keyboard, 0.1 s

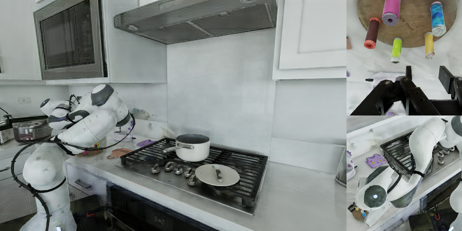R -637 344 1203, 27 75 60, -93 5 36, 42. Camera 465, 0 17 99, 100 1 0

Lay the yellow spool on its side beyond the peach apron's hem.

> a1 f1 w2 j1 x1
